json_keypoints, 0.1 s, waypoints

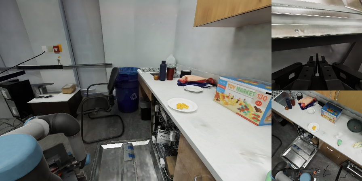R 164 364 186, 15 -64 -75, -72 -59 36, 1. Camera 93 -335 1234, 64 68 -36, 73 -69 -1
{"arm": {"points": [146.7, 441.0, 276.6, 171.9, 370.5, 182.2, 156.6, 357.7, 190.0]}}

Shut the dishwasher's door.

{"arm": {"points": [144.9, 441.7, 266.8, 170.0, 371.2, 172.4, 155.5, 359.1, 179.8]}}
